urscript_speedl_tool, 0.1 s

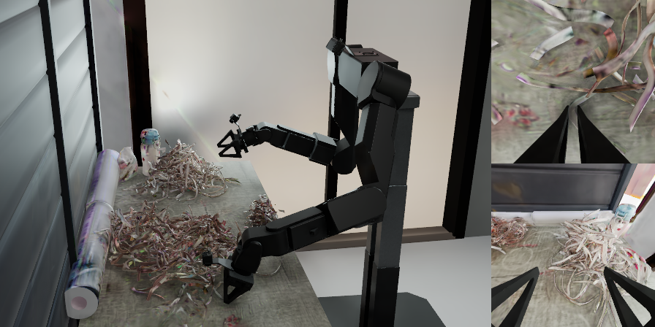R -88 680 2013, -92 37 -9, -11 -1 99, 99. L -46 835 1285, -38 92 -2, -4 0 100, 12. Camera 848, 0 34 94, 100 0 0

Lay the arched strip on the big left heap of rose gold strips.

speedl(in_tool([0.000, 0.000, 0.000, 0.00, 0.00, 0.00]), a=5) # right
rq_move(3) # right
speedl(in_tool([-0.066, -0.053, -0.066, -0.07, 0.08, 0.06]), a=5) # left
rq_move(255) # left
